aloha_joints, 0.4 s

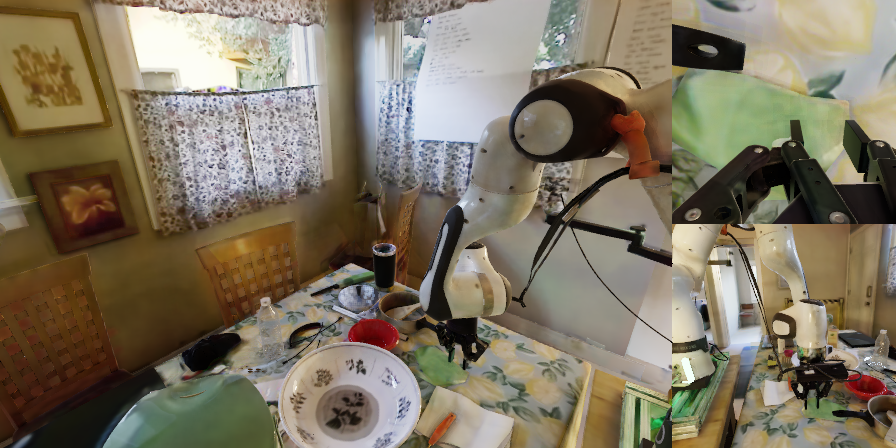R joints -4 33 -10 -141 36 172 -133, 409 -163 39, 0 -1 -100, -100 8 0, 36. Camera 173 555 721, 62 -69 -36, -76 -65 -6
[-0.067, 0.572, -0.183, -2.459, 0.631, 3.002, -2.319, 0.41]

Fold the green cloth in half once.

[-0.123, 0.524, -0.123, -2.543, 0.661, 3.056, -2.376, 0.42]
